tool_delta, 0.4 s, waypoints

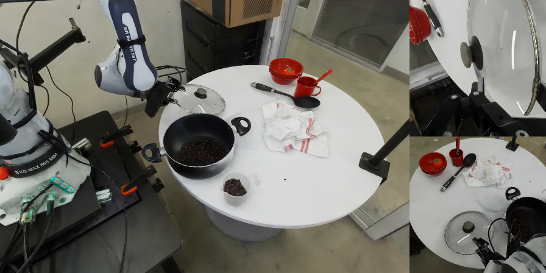R -130 549 743, 64 60 48, -60 78 -17, 62. Camera 634, -3 74 67, 100 4 0

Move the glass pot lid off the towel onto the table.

R512527512497502499508
